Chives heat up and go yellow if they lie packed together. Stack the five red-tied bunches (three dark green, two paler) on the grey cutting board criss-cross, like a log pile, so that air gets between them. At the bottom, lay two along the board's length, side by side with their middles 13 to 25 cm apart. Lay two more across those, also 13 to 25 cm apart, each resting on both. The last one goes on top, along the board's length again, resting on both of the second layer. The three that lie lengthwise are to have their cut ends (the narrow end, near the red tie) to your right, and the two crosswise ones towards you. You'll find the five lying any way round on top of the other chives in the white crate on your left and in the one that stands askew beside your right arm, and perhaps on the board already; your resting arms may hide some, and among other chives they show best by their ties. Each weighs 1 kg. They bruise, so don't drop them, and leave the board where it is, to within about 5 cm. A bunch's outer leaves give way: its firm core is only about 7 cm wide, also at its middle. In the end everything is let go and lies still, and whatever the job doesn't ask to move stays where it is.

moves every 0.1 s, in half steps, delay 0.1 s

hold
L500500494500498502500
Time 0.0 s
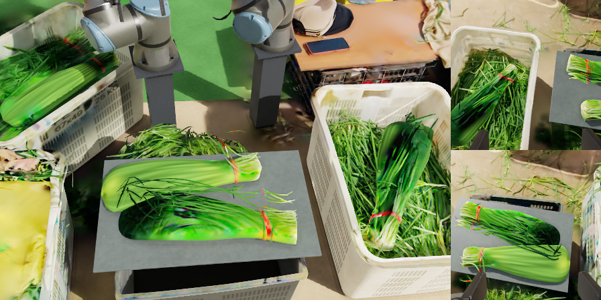C551 R461661473514587453404501473088 L590662509513587453404500474088

L499502488500496506500
L500504480501492510500
L498504476501490512500
L497506468503486514500
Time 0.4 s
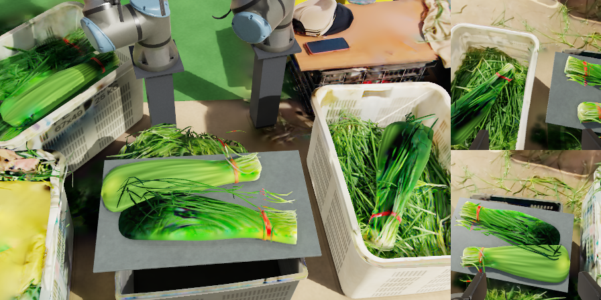C551 R461661473514587453404501473088 L590663507511588454405496470088

L497508462503484514500
L496512454505482516500
L492514449505480518500
L486518443506478521500
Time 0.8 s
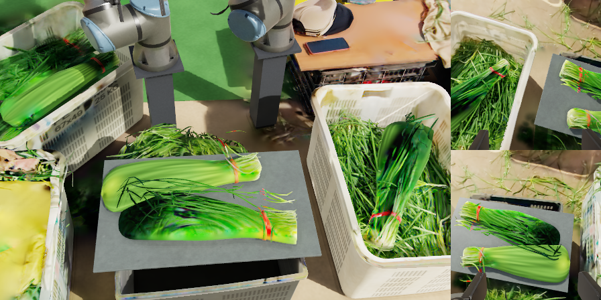C551 R461661473514587453404501473088 L589665500507590456409488461088

L483522436508476521500
L479526430510474521500
L476530426510472521500
L468536421510472521500
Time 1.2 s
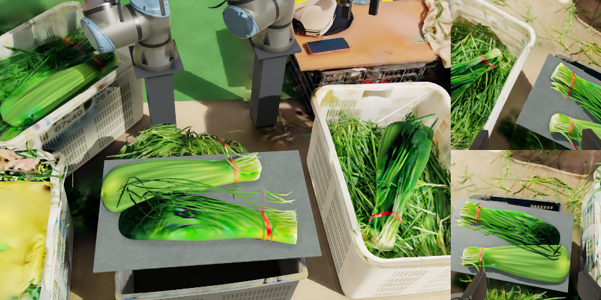C551 R461661473514587453404501473088 L585670487500593463420478445088

L460540417513470519500
L453546414515470519500
L447550414515468517500
L441556413515468515500
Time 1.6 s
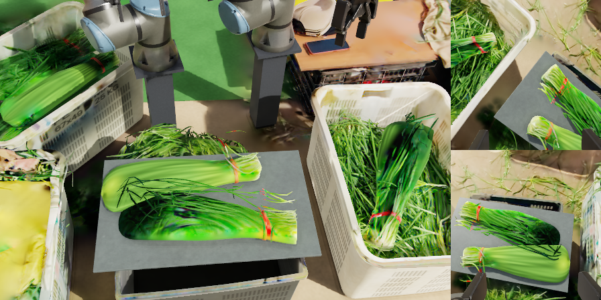C551 R461661473514587453404501473088 L577678472495595470434475429088

L431560414517468513500
L425566414517468511500
L416570419517468509500
L412574423515468507500
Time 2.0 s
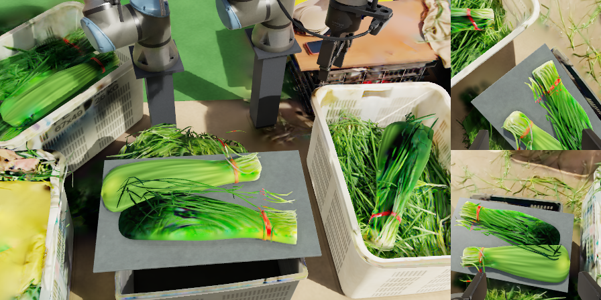C551 R461661473514587453404501473088 L564689457493598479452478415088

L405574428516468505500
L403576434516468503500
L400578440516470501500
L400578448514472501500
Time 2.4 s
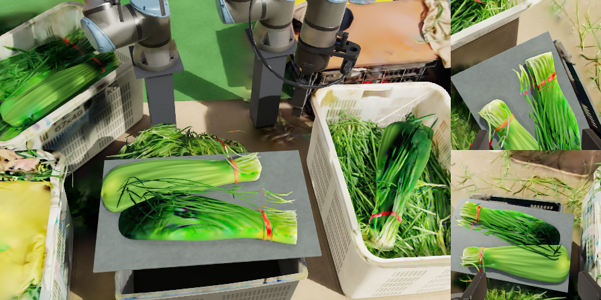C551 R461661473514587453404501473088 L547703445494599488471487405088

L399578454512474499500
L403572462512474499500
L406570468512476497500
L414566475510478497500
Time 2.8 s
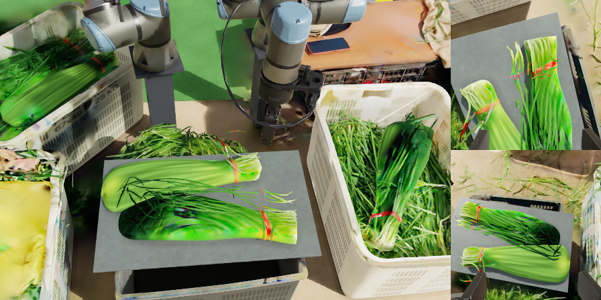C551 R461661473514587453404501473088 L531715438496600494485493401088

L419562482508480497500
L429554484506482496500
L439546489504486496500
L452538492504490496500
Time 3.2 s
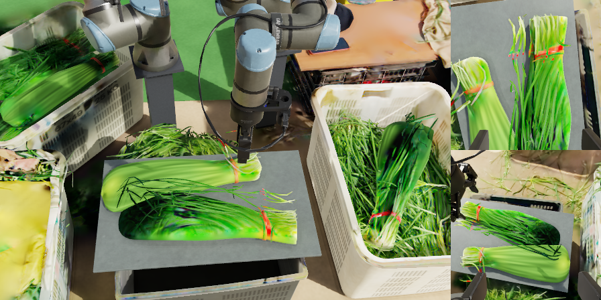C551 R461661473514587453404501473088 L516726435498600499498499400088

L464528495502492498500
L478516496
L490508499
hold
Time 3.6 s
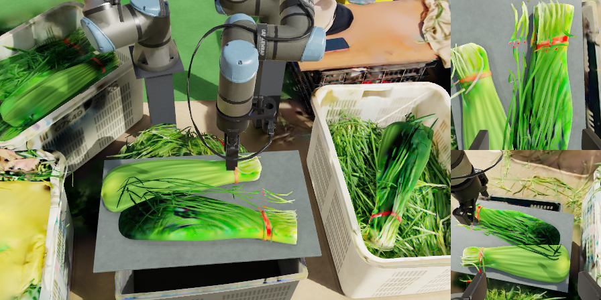C551 R461661473514587453404501473088 L511730434499600500501500400088

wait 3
L504546480500502498500
L513648443500508498500
L520742419502512500500
L521734433502512500500
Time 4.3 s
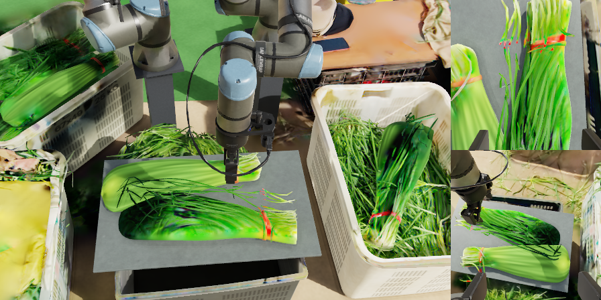C551 R461661473514587453404501473088 L513752426500600500497500400088

L514628469
L505536490
L502496498
L502496498
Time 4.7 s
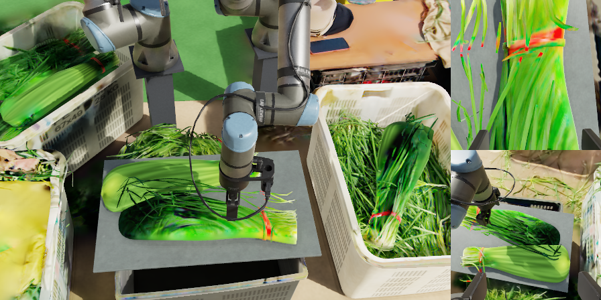C551 R461661473514587453404501473088 L514768422500600501495501400088

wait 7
L498510500498500500500
L496520502
L492528501496502500500
L490532503
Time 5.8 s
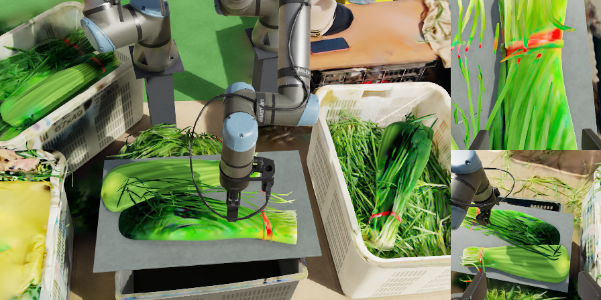C551 R461661473514587453404501473088 L514769422500600500495500400088

L490532503498502500500
L492534503498502500500
L490534503
L490534503498502500500
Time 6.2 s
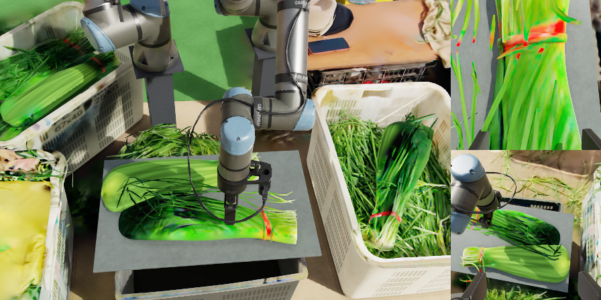C551 R461661473514587453404501473088 L513775422500600497493497400088

L490532503498502500500
L492532503496502500500
L490532503
L490534503498502500500
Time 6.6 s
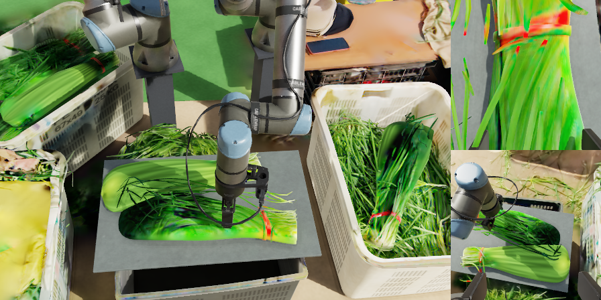C551 R461661473514587453404501473088 L512780422500600495492495400088

L492528503
L496522504
L498516502
L498516502
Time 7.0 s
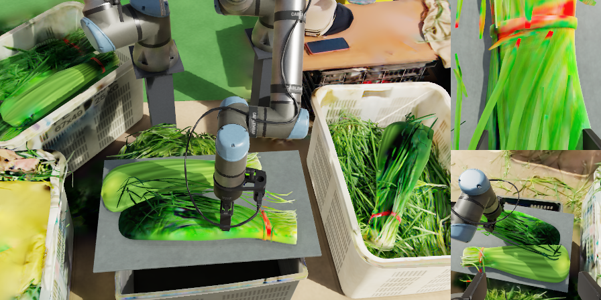C551 R461661473514587453404501473088 L511783423500600495492495400088

L498518502
L498516500
L498518500
L498516500
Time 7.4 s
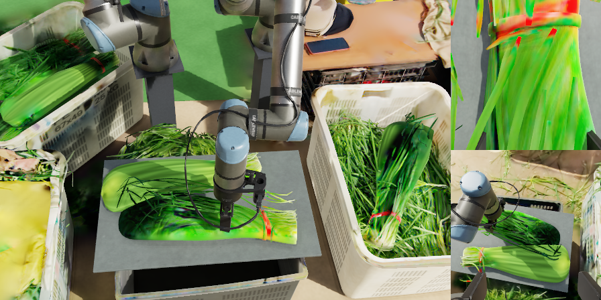C551 R461661473514587453404501473088 L511785423500600495492495400088

L498516500
L498516500
L498516500
L498516500
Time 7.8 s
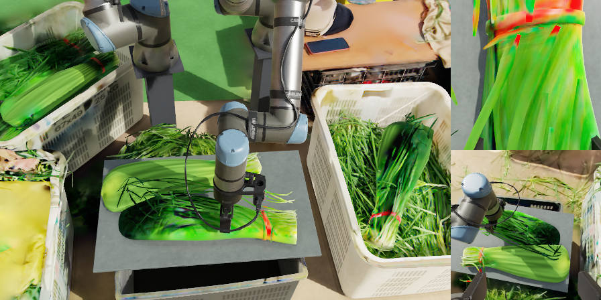C551 R461661473514587453404501473088 L511787423500600495492495400088

L498516500
L498516500
L498516500
L498516500
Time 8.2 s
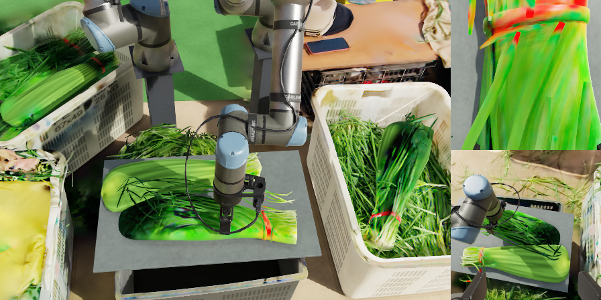C551 R461661473514587453404501473088 L511790422500600495492495400088

L498512500
L498508500
L498500502500502500460
L498498502500502500460
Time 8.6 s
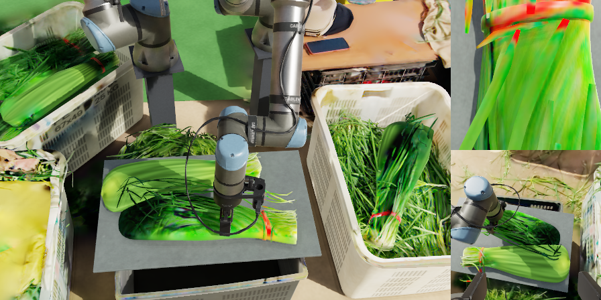C551 R461661473514587453404501473088 L511791422500600495492495400086

L498494502500500500460
L498494504500500500460
L498496502500500500460
L498498502500500500460
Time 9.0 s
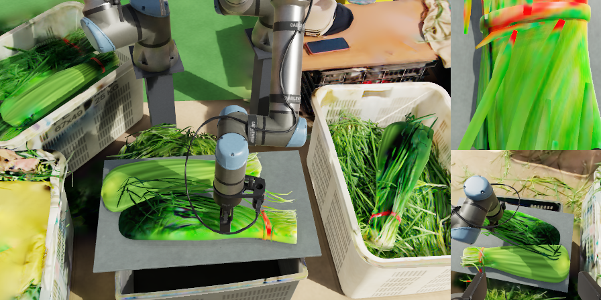C551 R461661473514587453404501473088 L511790422500600495491495400066

L498490500500500500460
L498482500500500500460
L498474500
L498472498
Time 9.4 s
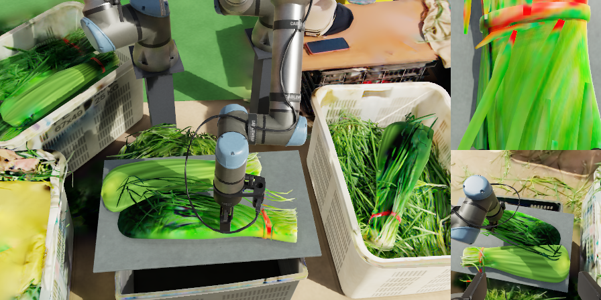C551 R461661473514587453404501473088 L511788423500600495491496400066

L498470498
L498472498
L498480498
L498488498
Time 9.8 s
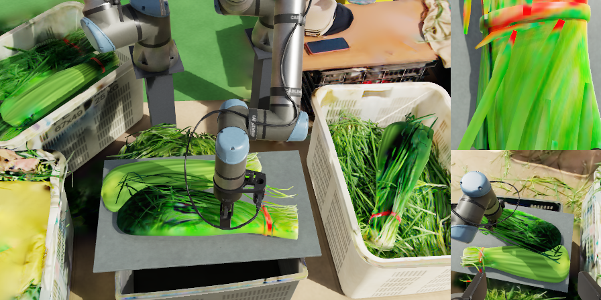C551 R461661473514587453404501473088 L511785423500600495491495400066

L498494498
L498494498
L498494498
L498494496
L498496498
hold
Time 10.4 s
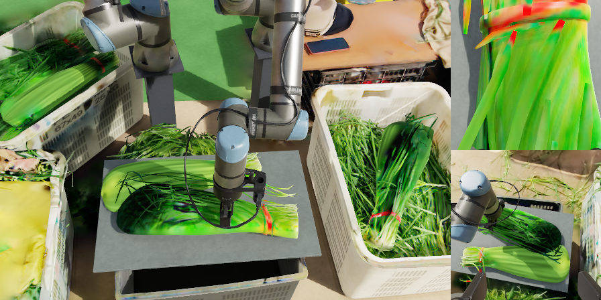C551 R461661473514587453404501473088 L511784423500600495491495401065

hold
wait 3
L500496498500494500490
L498494498500490500490
L498490496500482502490
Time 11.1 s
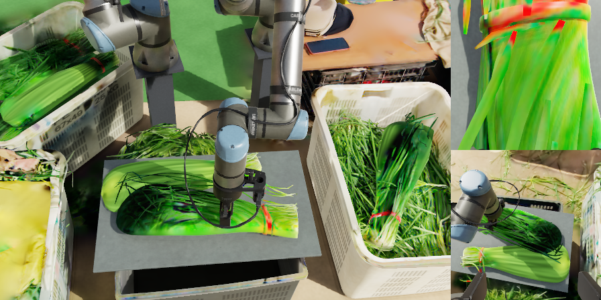C551 R461661473514587453404501473088 L511783423500600495494495400065

L496486496500478502490
L496482494502472502490
L498478494502468500490
L497476492502464500490
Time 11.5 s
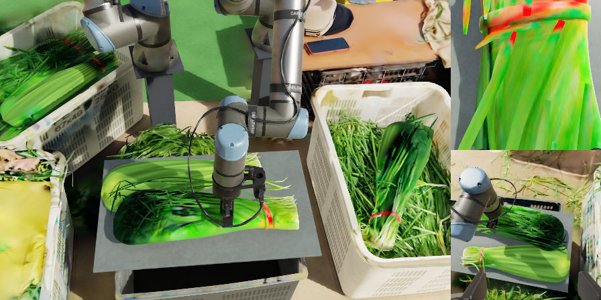C551 R461661473514587453404501473088 L510780422500600496510496401065

L496472494500460500490
L495470492500456502490
L494468494500452502490
L493466491502448502490
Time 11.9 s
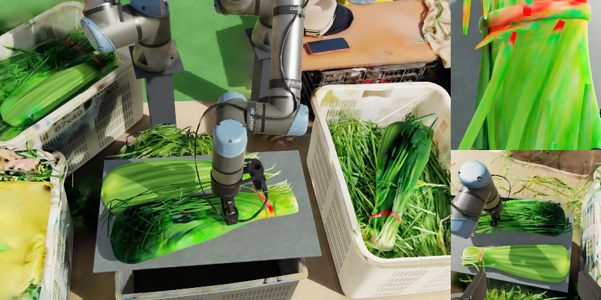C551 R461661473514587453404501473088 L510776421501600496532496405065

L493464491502446500490
L493462491502444500490
L492462493500444500490
L492460493500442502490
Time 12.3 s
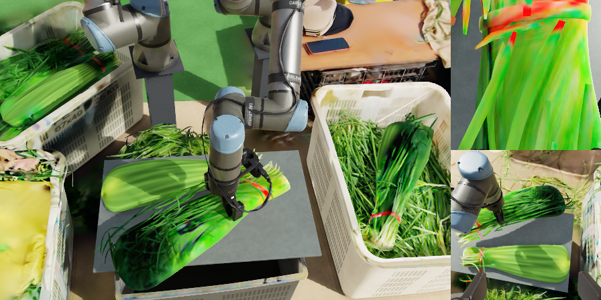C551 R461661473514587453404501473088 L508770419501600497562497422065

L492460493500440502490
L492458493502438502490
L490456495502438502490
L490456495502440502490
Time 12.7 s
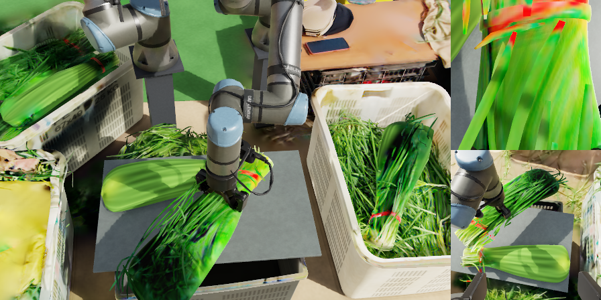C551 R461661473514587453404501473088 L507762418501600498589498454065

L490456495500440502490
L490458497500440502490
L490458497500440500490
L492458497500442500490
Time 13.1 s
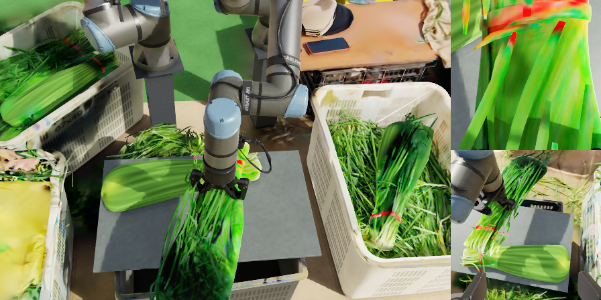C551 R461661473514587453404501473088 L505755418501600499599499486065

L492460497500446500490
L492462499500448502490
L492464499500450502490
L492464499500452502490
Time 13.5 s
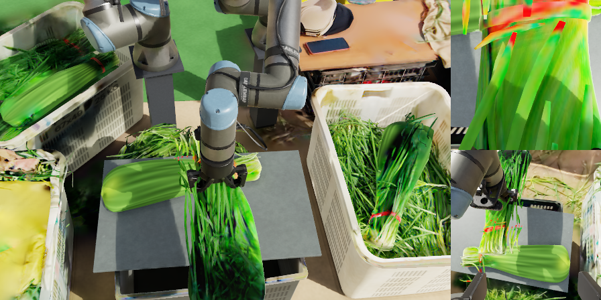C551 R461661473514587453404501473088 L504748418501600499597500523065

L494466500500456500490
L494470500500460500490
L496474500500464500490
L494476500500468502490
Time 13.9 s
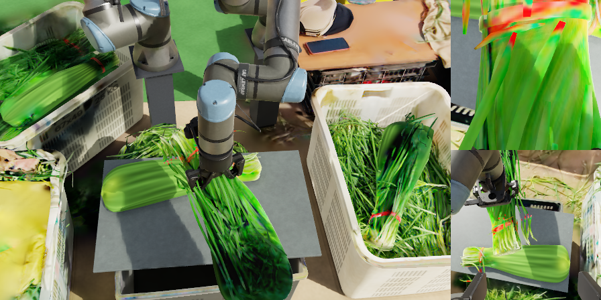C551 R461661473514587453404501473088 L503743418501600499589500545065

L496478500500474502490
L496482500500480502490
L498488500500484500490
L498492500500490500490
